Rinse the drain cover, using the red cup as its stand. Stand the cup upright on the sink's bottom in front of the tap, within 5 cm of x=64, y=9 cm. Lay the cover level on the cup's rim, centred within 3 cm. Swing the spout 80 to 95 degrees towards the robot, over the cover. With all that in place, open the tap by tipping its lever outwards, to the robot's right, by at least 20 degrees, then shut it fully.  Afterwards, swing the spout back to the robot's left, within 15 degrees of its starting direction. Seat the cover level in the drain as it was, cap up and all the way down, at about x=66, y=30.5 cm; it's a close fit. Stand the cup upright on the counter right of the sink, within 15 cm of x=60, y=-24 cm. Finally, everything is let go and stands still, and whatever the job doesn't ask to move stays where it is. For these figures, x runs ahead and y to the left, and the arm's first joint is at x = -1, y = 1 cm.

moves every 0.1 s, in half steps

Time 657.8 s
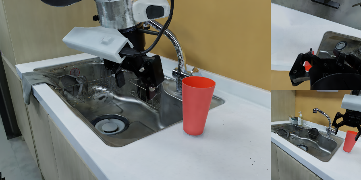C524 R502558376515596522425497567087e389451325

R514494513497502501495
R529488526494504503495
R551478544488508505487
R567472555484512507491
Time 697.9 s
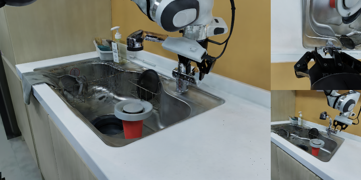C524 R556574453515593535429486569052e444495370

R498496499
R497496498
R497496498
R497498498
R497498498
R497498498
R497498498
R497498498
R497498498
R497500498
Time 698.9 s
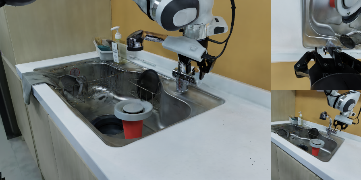C524 R556574453515593535430485569052e444495370

R497500498
R497502498
R497502498
R499502495499500502478
R503502490499500502478
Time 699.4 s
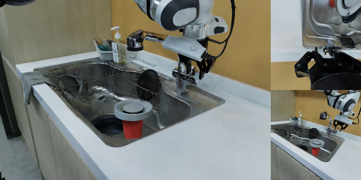C524 R556574453515593535430485569045e444495370

R509504484499500502472
R514506480499500502481
R521510480501498503491
R528514477
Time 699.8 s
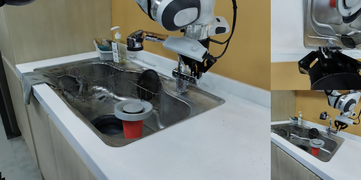C524 R557574451515593534430485570022e444495370

R537520476
R545524478
R550528483
R549528487
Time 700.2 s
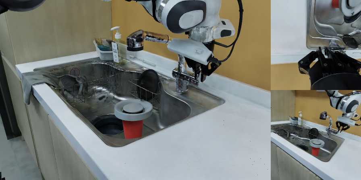C524 R560576448514593534431485571022e446498369

R544526491501494498500
R540522491501494498500
R538520490501494498500
R538518487501494498500
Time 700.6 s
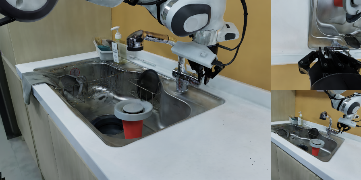C524 R563577448514593534431484571022e448502370

R539518485501494498500
R543520481502494497500
R543520481502496497500
R543520481501496494500
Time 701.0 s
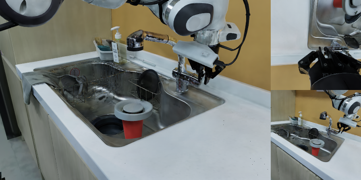C524 R563577448512593534431483570022e449503370

R543520481501498494500
R543520481501498494500
R543520481501498494500
R543520481502498492500
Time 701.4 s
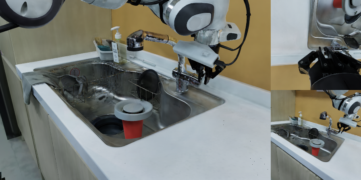C524 R563577448512593534431483570022e449504370

R544520480502498492500
R544520480502498492500
R544520480502498492500
R522510490502498492500
R500500500502498492500
R492498507502498492500
R484496512501498494500
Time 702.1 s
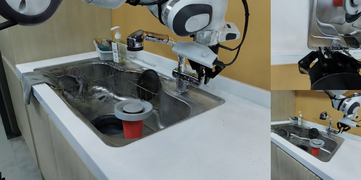C524 R562577449513593535431484570022e449502370

R475492515
R472490516
R470490515
R469490517
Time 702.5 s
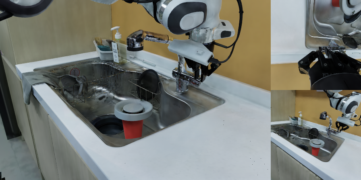C524 R560576450514593535430484570022e447499370

R463490524
R457490530
R453490537
R451492543
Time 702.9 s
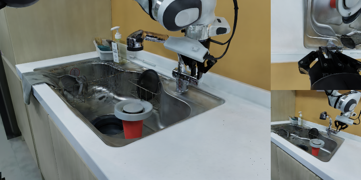C524 R556574452514593534430485570022e444495370

R457496542
R461502542
R466506543
R467510545
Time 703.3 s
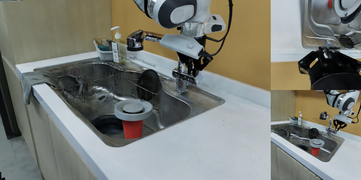C524 R554572453515593534430486570022e442493371

R462508549
R459508555
R454508559
R453508561
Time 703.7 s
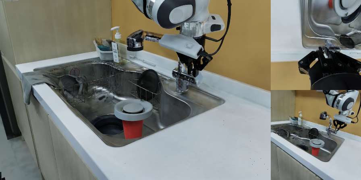C524 R554572453516593533431487571022e442492371

R453508561503496502500
R454508559503494502500
R454508559503494502500
R454508559504494505500
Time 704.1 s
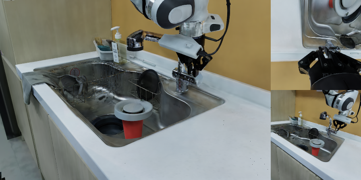C524 R554572453517593533431488571022e442492371

R454508559504494505500
R454508559504494505500
R454508559504494505500
R454508559504494505500
R465506544504494505518
R477504531504494505518
R489502515504494505534
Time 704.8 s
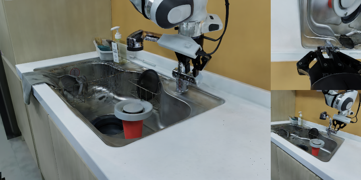C524 R553572454516593533430487571038e442492371

R507500492502496504525
R504478481503496502516
R497456477503496502506
R484420472
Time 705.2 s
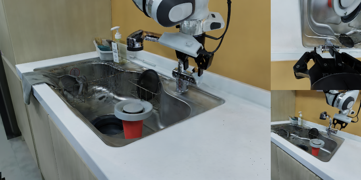C524 R554569453517593534431486571058e441490370

R472394465501494503500
R452374460501496510500
R436366455503498515500
R415380464506506529507
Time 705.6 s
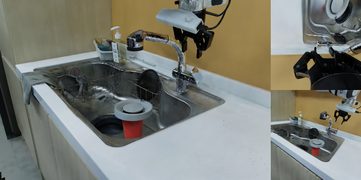C524 R549551449513593536431482571058e437482366

R400398474512512539507
R392418483512514547510
R391430492514516548500
R393434497515516550509
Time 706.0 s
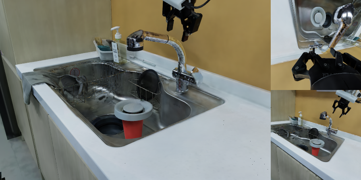C524 R534536447496591541443464574068e432474361

R393434500515518550505
R406472514512514542506
R421508528510510531500
R441532530506506522500
